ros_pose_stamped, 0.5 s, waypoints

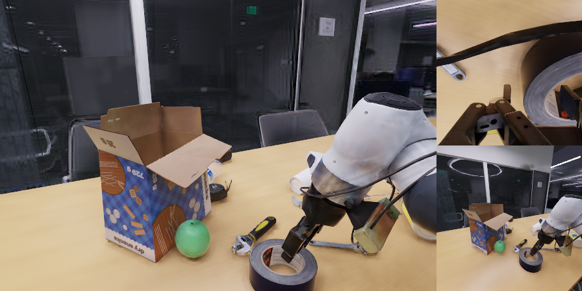R 418 118 40, 34 15 -93, -38 93 1, 60. Camera 62 437 408, 88 -37 -29, -40 -92 -2
pose: {position: {x: 0.4178, y: 0.1177, z: 0.0404}, orientation: {x: -0.188, y: 0.964, z: 0.040, w: 0.183}}
gripper: {position: 0.0601}

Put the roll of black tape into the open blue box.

pose: {position: {x: 0.4181, y: 0.1174, z: 0.0397}, orientation: {x: -0.190, y: 0.964, z: 0.038, w: 0.183}}
gripper: {position: 0.0196}
